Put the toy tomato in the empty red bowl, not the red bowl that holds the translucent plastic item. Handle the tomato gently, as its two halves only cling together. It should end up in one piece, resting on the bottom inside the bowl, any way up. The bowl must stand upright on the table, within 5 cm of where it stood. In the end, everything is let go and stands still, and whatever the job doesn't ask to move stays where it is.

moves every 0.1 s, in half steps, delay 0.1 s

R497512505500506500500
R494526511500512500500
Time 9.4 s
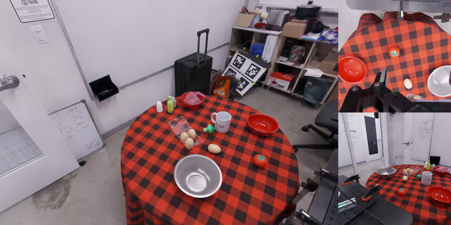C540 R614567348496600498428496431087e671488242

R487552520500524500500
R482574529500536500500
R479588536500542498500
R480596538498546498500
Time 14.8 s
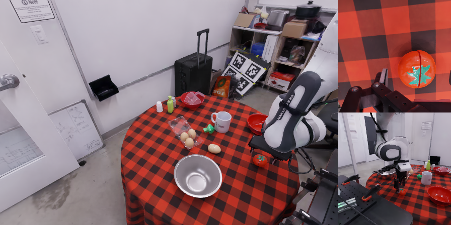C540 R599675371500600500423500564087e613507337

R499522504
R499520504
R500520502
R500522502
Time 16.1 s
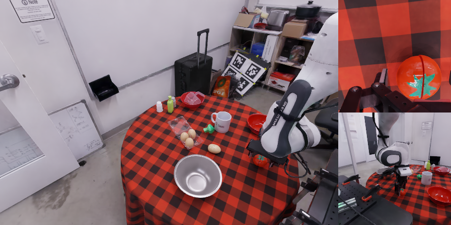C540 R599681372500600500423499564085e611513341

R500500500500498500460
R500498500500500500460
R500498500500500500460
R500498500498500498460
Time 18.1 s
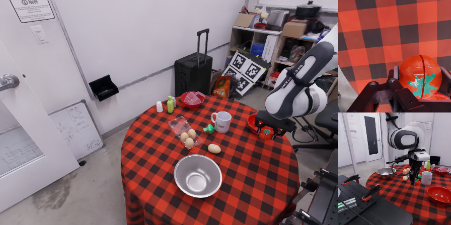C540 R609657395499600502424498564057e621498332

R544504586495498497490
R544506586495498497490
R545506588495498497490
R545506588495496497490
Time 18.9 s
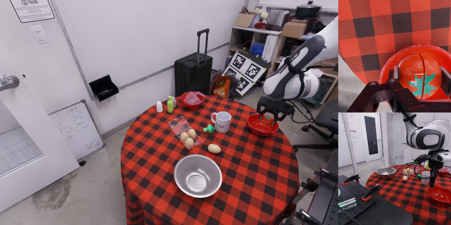C540 R620657417498600502424497564057e627505340

R522506537495498495490
R521512529495496495490
R518516521493496495490
R515516520493496495490
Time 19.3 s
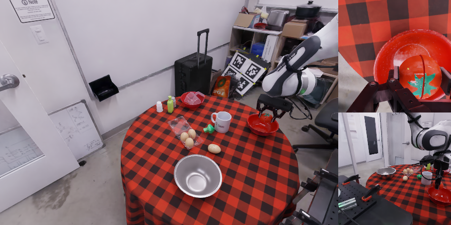C540 R622659423498600503424497564057e627508343

R515516518493498495490
R513514516495498495490
R512512514495498495490
R512512512495498497490
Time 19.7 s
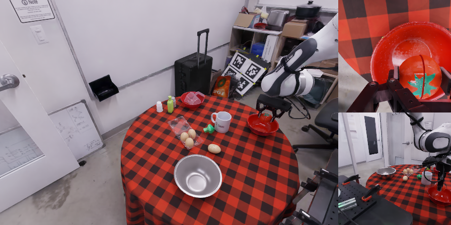C540 R623661426498600502424497564057e628511345

R514510512495498497490
R511506508495498497490
R507502503493498497490
R504500499493498497490
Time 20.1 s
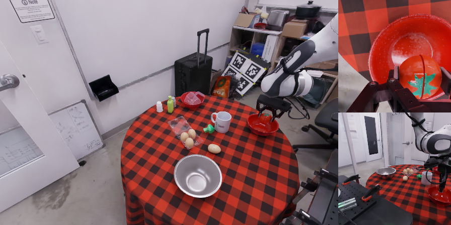C540 R625663428498600503424497565057e628513346

R502498498493496497490
R501498496495496497490
R501498496495498497490
R501498496495498497490
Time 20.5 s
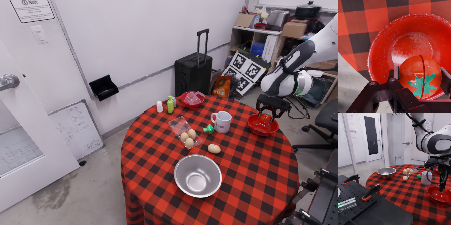C540 R625663428498600502423498564057e628514347

R502498498
hold
hold
hold
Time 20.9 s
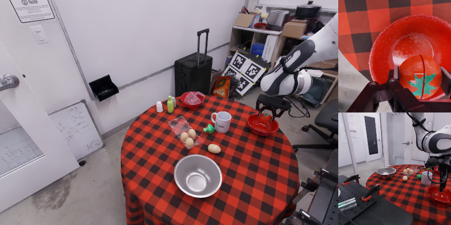C540 R625663428499600500422499563057e628514347

hold
hold
hold
hold
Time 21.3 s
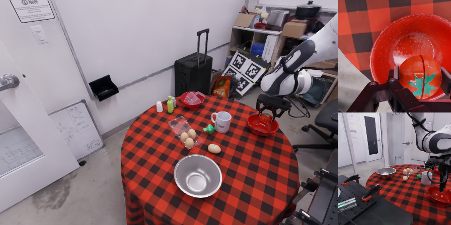C540 R625663428500600500423500563057e628514347

R498516500
R494532503
R493552505
R491560508
R492552511
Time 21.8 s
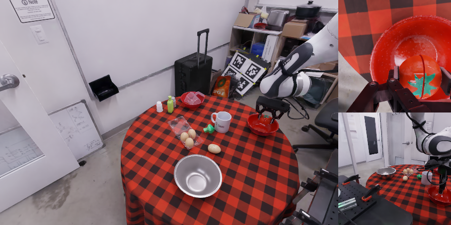C540 R625666427500600498423501563057e628516348

R490546514
R490540516
R490534516506500501490
R490530514506502501490
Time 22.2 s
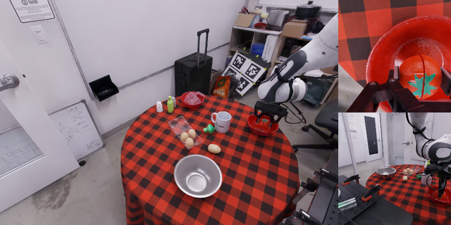C540 R625673427501600497422503563057e627521351

R490526514507502503490
R490524512507502503490
R492522511507500503490
R492522511507500503490
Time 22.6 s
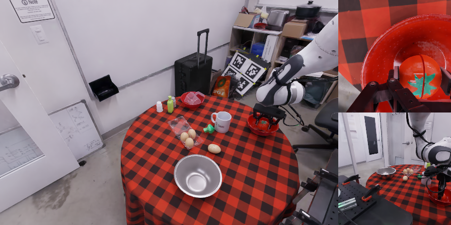C540 R625677427501600497423503563057e627524352

R492518511507500503490
R490512512507502503490
R489508510507502503490
R489504510505502503490
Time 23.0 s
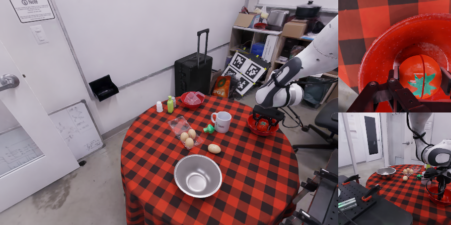C540 R625679427502600497423503563057e626526353

R491502509505500503490
R491502508505500503490
R493502507505500503490
R494504503
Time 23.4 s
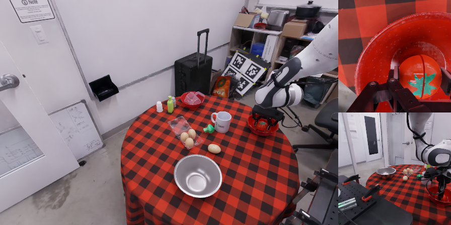C540 R624679428501600499422502563057e626527353

hold
hold
hold
hold
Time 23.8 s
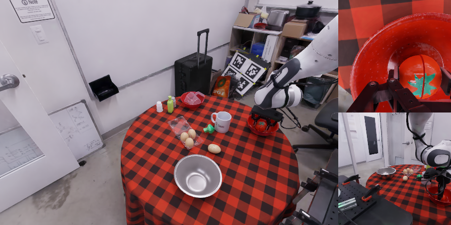C540 R624680429501600500423501564057e626527353

hold
hold
hold
hold
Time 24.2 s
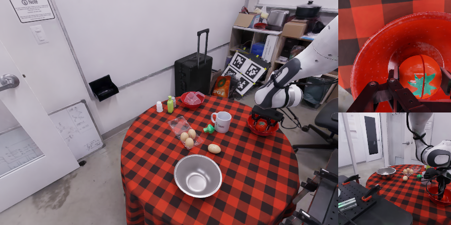C540 R624680429500600500423500563057e627527353

hold
hold
R500496498500500500530
R500496500500502500530
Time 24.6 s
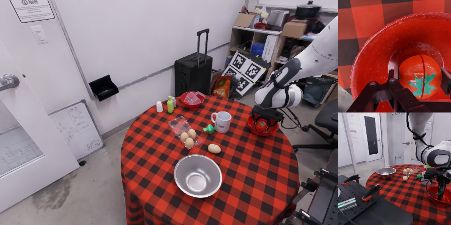C540 R624680429500600500422500563057e627527353

R500496500500502500530
R502496498500500500523
R502496498500500500513
R502496498
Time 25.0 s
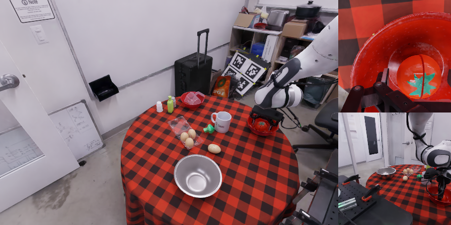C540 R624680429500600500423500563087e627527353

R502472498
R502448498
R501412496
R502386489
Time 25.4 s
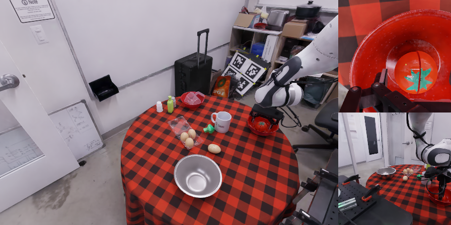C540 R623677430499600501423499564087e627525352

R503368483
R506362477493500497500
R506388473493498497500
R505420471493498495500
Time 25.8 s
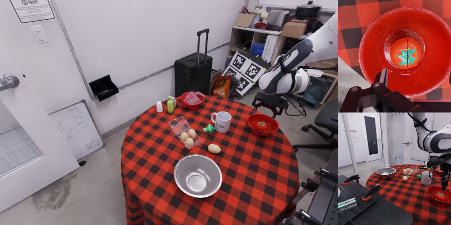C540 R623659432498600503423497564087e628514347

R505458471493498495500
R506484473493498495500
R506498477493498495500
R507502483495498495500
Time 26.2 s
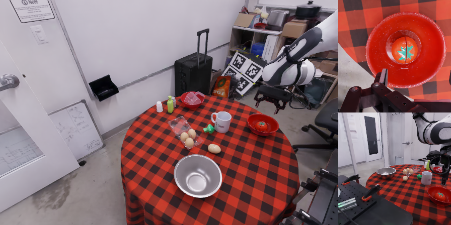C540 R623652431497600502423497564087e628508343

R508500485495498495500
R506498489495498495500
R505496491495498495500
R503496493
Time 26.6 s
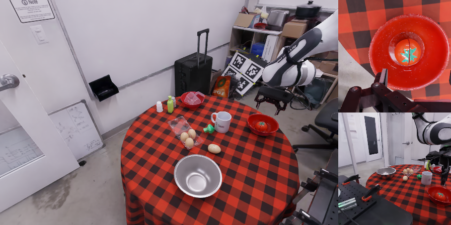C540 R623652429498600501423498564087e628508342

R502496498
hold
hold
hold
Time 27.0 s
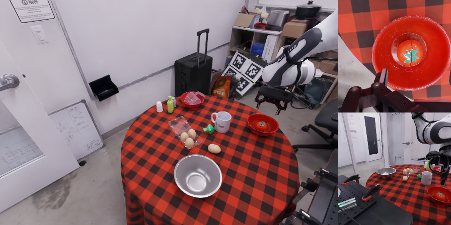C540 R624652428500600500422500563087e627507342

hold
hold
hold
hold
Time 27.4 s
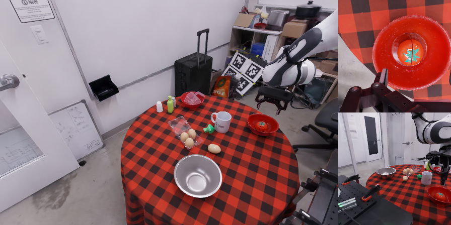C540 R624652428500600499423500563087e627507342

hold
hold
hold
hold
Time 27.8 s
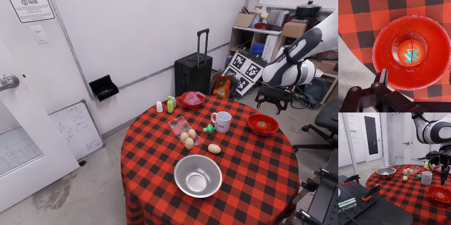C540 R624652428500600499423501563087e627507342

hold
hold
hold
hold
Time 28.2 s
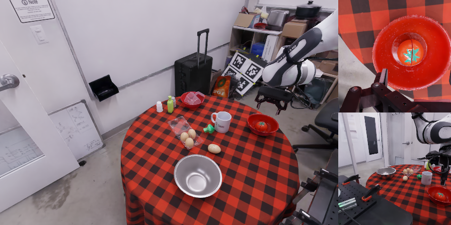C540 R624652428500600499423501563087e627507342

done
